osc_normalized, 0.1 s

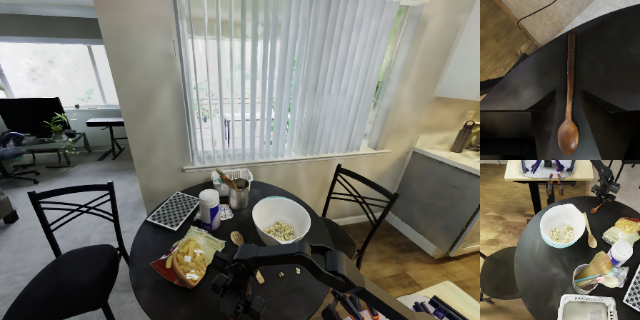R 290 424 54, -9 17 -98, 72 70 5, 31. Camera -83 519 810, 87 -25 -42, -27 -96 1

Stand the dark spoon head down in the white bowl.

[-0.003, -0.003, -0.001, 0.000, 0.001, 0.044, 0.33]
